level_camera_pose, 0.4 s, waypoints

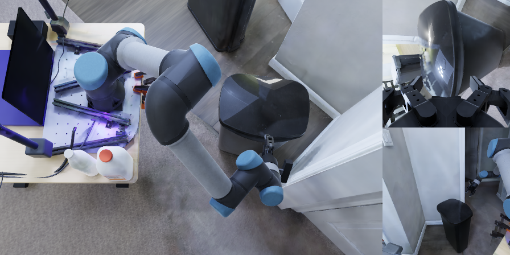R 302 1237 300, 12 66 75, -10 75 -65, 85. Camera 1929, 1 96 29, 100 -1 0
R575809325512566575490575435085

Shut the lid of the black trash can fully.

R576808325512566574490575435085
